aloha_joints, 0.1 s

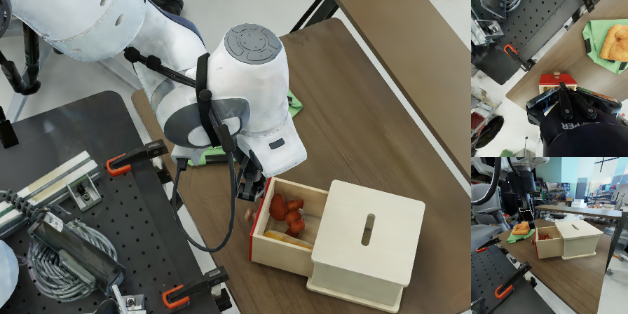R joints 0 6 -5 -148 -7 156 39, 452 -43 133, 3 -4 -100, 61 79 -1, 0. Camera 179 -639 1265, 20 50 -85, 93 -36 1
[-0.002, 0.102, -0.091, -2.585, -0.114, 2.730, 0.672, 0.00]

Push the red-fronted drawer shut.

[0.035, 0.104, -0.098, -2.744, -0.216, 2.922, 0.810, 0.00]
